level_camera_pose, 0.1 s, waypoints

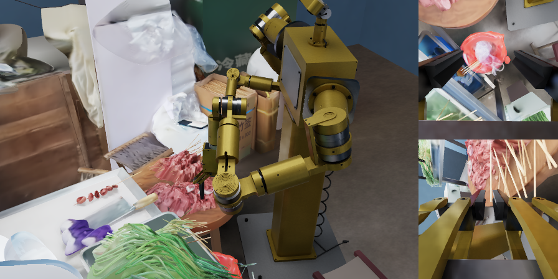R 66 1277 1821, -13 52 -84, -18 82 54, 12. L 20 1149 1313, 0 100 0, 100 0 -10, 77. Camera 1369, 0 56 83, 100 0 0
R517819705487552416482582554012 L505787578500600500600500490077

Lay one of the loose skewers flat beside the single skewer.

R516819705487551415482583553012 L505787578500600500600500490078
